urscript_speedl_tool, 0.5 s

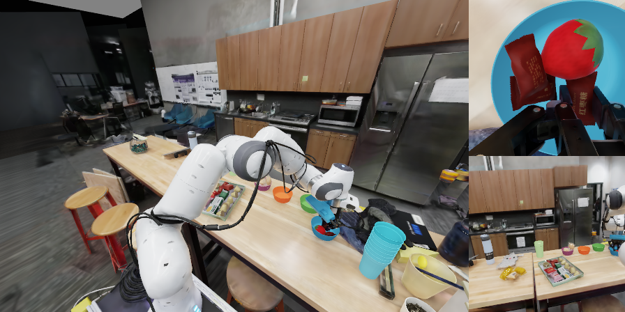R 412 678 551, 1 100 1, -24 -1 97, 24. Camera 701, -2 44 90, 100 5 0

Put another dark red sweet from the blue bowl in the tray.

speedl(in_tool([0.000, 0.000, -0.082, 0.00, 0.00, -0.01]), a=5)
rq_move(254)
